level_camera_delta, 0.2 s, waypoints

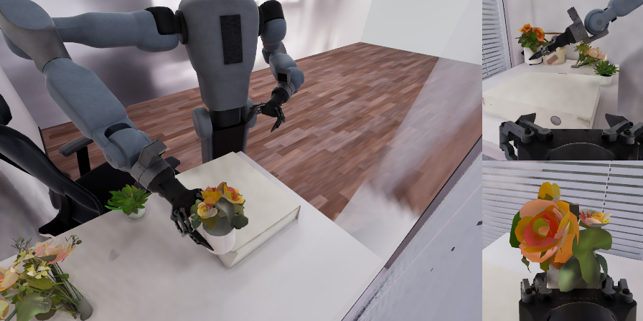R -46 464 308, 74 48 -48, -54 -1 -84, 68. L 61 449 746, -50 32 -80, -85 0 53, 103. Camera 592, 0 63 78, 100 0 0

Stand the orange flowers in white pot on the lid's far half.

R536495554501498499458 L500500500500500500499
